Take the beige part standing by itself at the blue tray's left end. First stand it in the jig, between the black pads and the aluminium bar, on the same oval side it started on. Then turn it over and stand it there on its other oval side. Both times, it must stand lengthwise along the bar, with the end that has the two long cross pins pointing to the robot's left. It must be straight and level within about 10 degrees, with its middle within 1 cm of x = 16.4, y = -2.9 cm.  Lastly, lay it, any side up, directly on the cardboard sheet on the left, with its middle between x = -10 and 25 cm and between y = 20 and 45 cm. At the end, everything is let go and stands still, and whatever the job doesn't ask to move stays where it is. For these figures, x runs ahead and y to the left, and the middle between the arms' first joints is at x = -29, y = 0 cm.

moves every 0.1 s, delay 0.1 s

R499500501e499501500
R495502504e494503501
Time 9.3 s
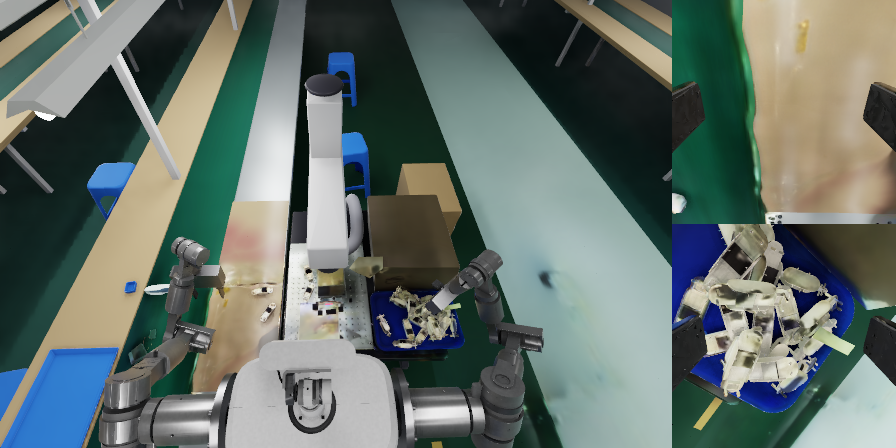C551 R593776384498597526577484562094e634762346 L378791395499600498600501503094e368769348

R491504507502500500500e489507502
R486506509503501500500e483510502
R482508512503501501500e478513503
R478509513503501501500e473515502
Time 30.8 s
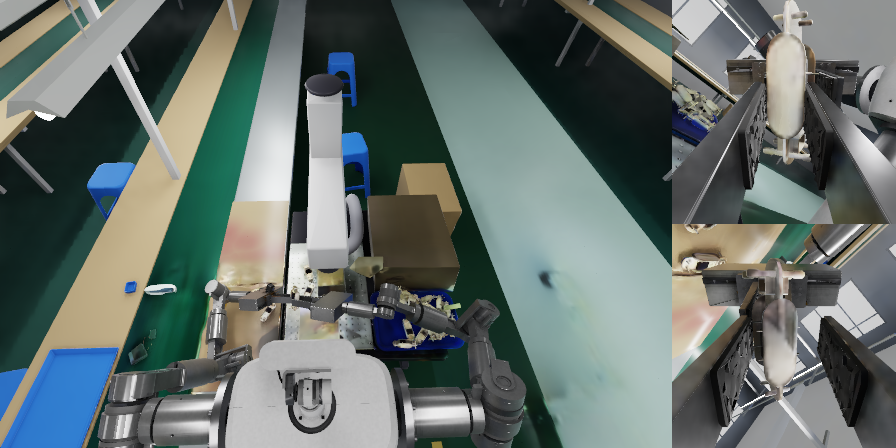C551 R467768379409530527459436435037e616767353 L462771382590463478458437435019e402786325

R540493498498498494500e527496490 L506505500506499508500e487503499
R549494501497498491500e530494489 L508507500508499512500e483504498
R555497501494497489500 L508509500510499514500
R558496506494496487500 L510510501512499516500
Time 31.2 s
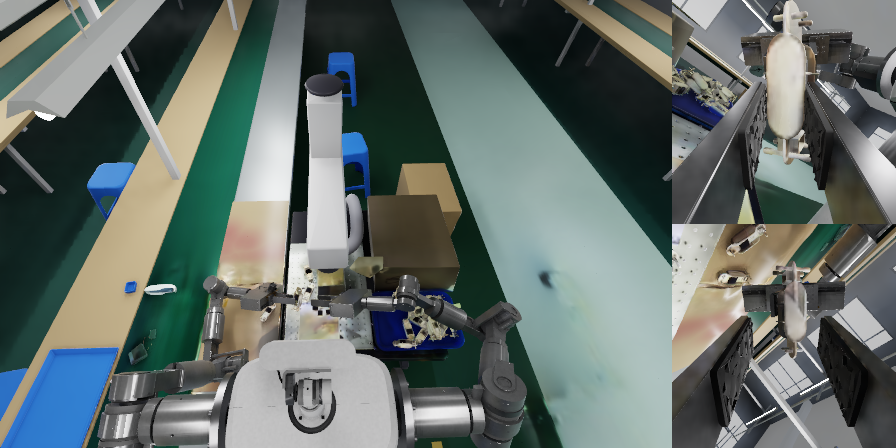C551 R485766379412541522455438436037e627763352 L465774382595478476467438429019e398787325

R559496508494496486500e526480498 L512512501513498518500
R556497508494495486500e514491496 L512512501514498519500e487502501
R553499508493495487500 L512512501514498519500e484501503
R547498508494496488500 L512513501515498519500
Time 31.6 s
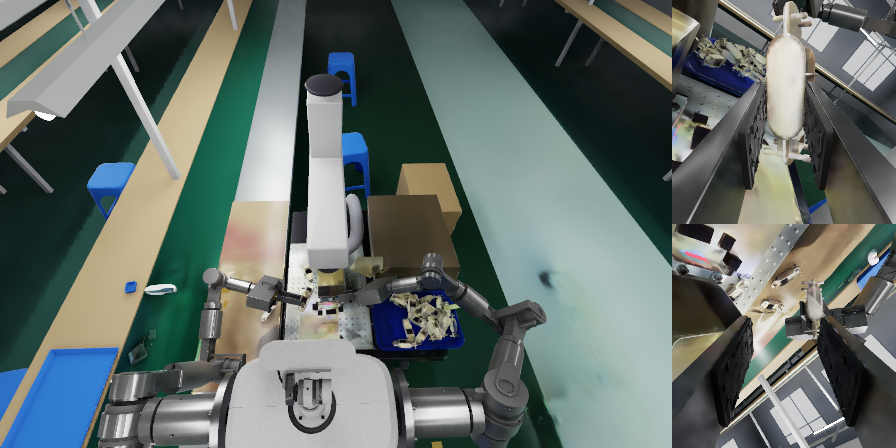C551 R509764382421560511447443437037e637753353 L470778383597510478486447416019e396787326

R541499508495497489500e499494505 L512513502515499519500
R535499507496497490500e491503504 L512512502514499519500
R528500504496497492500 L512512502514498519500e492497508
R515499503498498496500 L512512503515498519500e490496510
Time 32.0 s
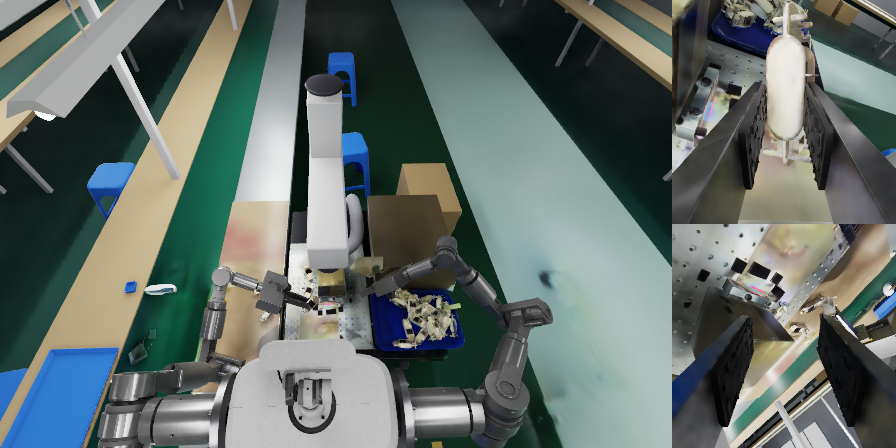C551 R526764386432573503441448438037e639749354 L476785383590542485502464407019e395787328

R504499501e488512500 L511513503515498520500
Re483518499 L512512503515498520500
R499501499 L512512503515499519500
L512512504515499519500e502490517
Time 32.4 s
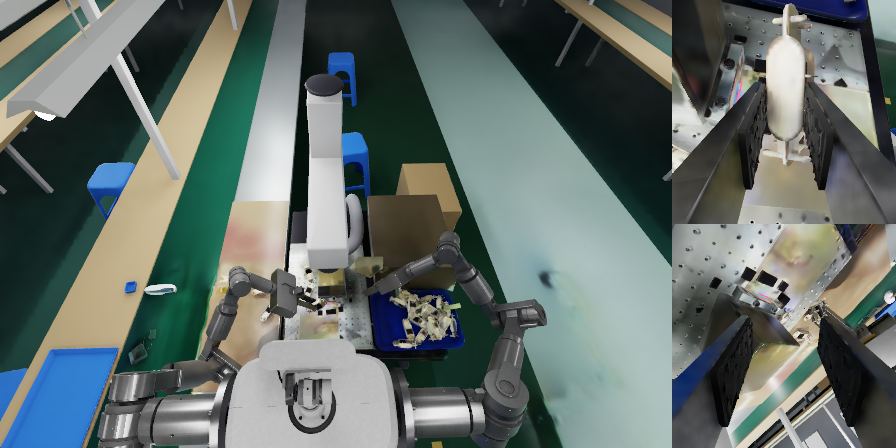C551 R529764386434575502441449438037e635751355 L481790385572569500512487402019e395785332

Re489511499 L512512504515498519500e502487520
Re484515499 L510512505515499519500
L511512505514499519500
L511511505513498517500
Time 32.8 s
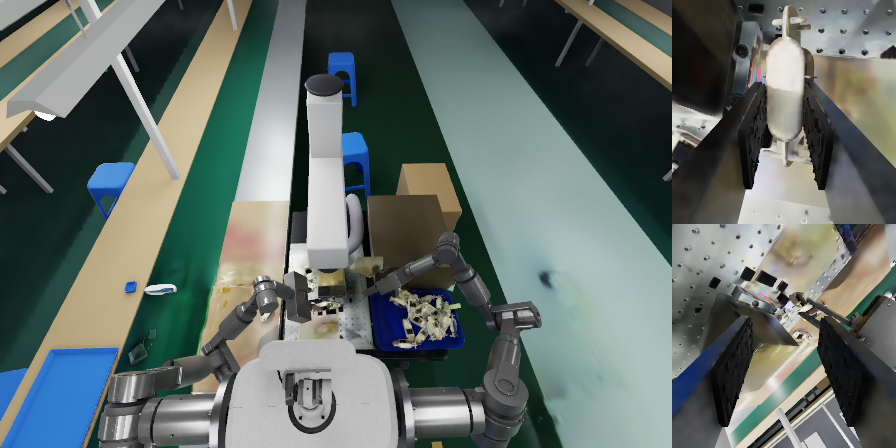C551 R529764386434575501441449438037e633754355 L485796387549585518515513402019e399780339

L511511505512499515500
Re485513499 L509510505511499513500
Re484513499 L508509505509499512500
L507509505507499510500e524499493
